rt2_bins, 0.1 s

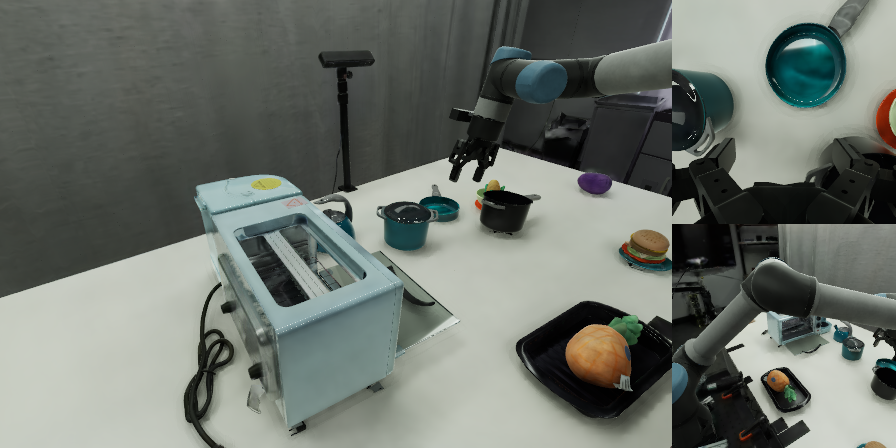R 794 -192 133, 6 24 -97, -6 -97 -24, 85. Camera 280 555 508, 71 -48 -51, -57 -82 -2

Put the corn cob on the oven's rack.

0 128 102 129 118 130 127 1
